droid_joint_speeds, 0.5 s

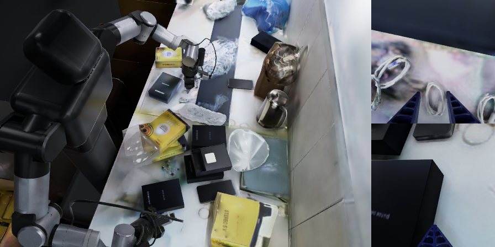R joints -6 -41 7 -88 -84 60 -132, 352 -223 42, 36 65 -67, 59 -72 -37, 0. L joints -27 70 -43 -67 81 61 77, 298 494 13, 0 0 -100, 25 -97 0, 33. Camera 491 -474 1159, -11 54 -84, 98 21 0

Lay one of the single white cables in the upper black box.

[0.00, 0.00, 0.00, 0.00, 0.00, 0.00, 0.00, 1.00, 0.00, 0.00, 0.00, -0.01, 0.00, 0.00, -0.01, 0.86]
